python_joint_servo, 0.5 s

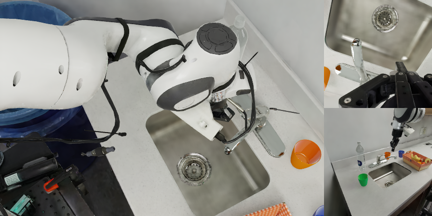R joints -3 5 -6 -126 5 139 -23, 569 -77 239, 13 4 -99, -19 98 1, 0. Camera 204 -349 1041, 30 39 -87, 79 -61 0
arm.servo_j([-0.044, 0.092, -0.110, -2.203, 0.091, 2.418, -0.399])
arm.gripper.move(0.000)

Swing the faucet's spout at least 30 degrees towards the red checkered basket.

arm.servo_j([-0.071, 0.203, -0.114, -2.118, 0.109, 2.456, -0.457])
